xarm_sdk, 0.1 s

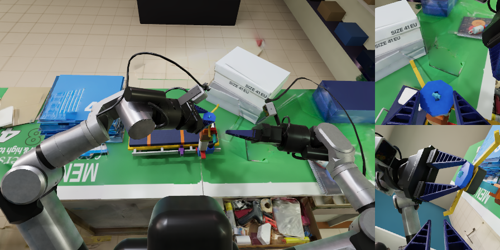R 374 -169 366, 19 98 5, 47 -5 -88, 17. L 439 -111 360, 37 -79 -49, -92 -38 -8, 42. Camera -5 -1 922, 59 -6 -81, -4 -100 4
right.set_servo_cartesian([373.8, -168.9, 365.9, -87.0, -28.0, -12.6])
right.set_gripper_position(143)
left.set_servo_cartesian([439.0, -110.8, 359.6, -171.2, -60.6, -75.3])
left.set_gripper_position(348)

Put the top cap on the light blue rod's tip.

right.set_servo_cartesian([373.8, -168.8, 366.1, -87.0, -27.9, -12.6])
right.set_gripper_position(144)
left.set_servo_cartesian([442.5, -109.4, 359.6, -172.3, -60.5, -83.3])
left.set_gripper_position(0)
